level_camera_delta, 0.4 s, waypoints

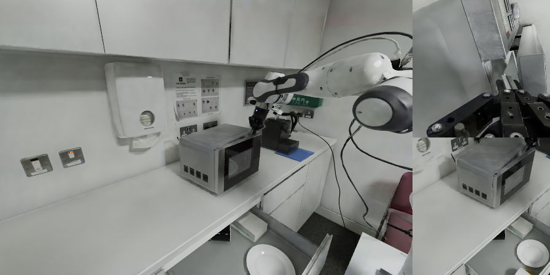R 266 280 925, -21 95 22, 45 30 -84, 0. Camera 534, 0 31 95, 100 1 0

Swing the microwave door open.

R507506506502502502499
